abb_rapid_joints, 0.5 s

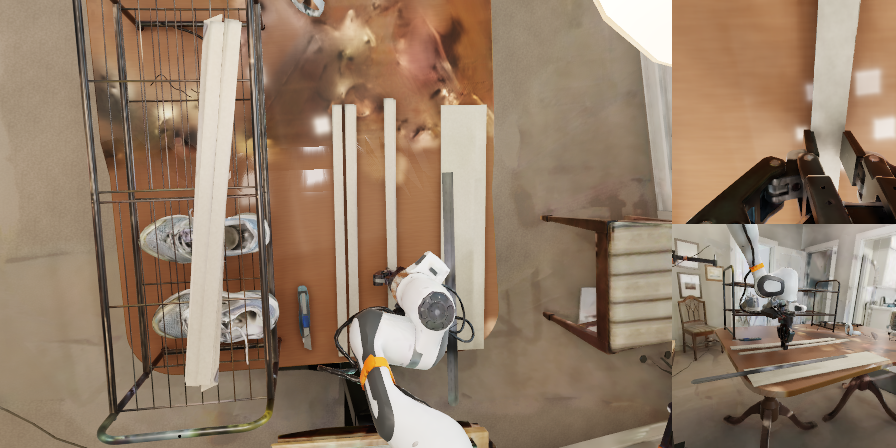R joints 13 33 -13 -122 16 155 -14, 569 -7 26, 2 1 -100, -3 100 0, 24. Camera 792 244 1122, -9 -9 -99, 0 -100 9
MoveAbsJ [13.1,32.9,-12.8,-122.0,16.0,154.7,-14.4], vmax, fine, tool0;
g_MoveTo 23.8;

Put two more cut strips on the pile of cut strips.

MoveAbsJ [23.3,31.9,-14.0,-122.7,14.7,153.5,-3.2], vmax, fine, tool0;
g_MoveTo 0.0;
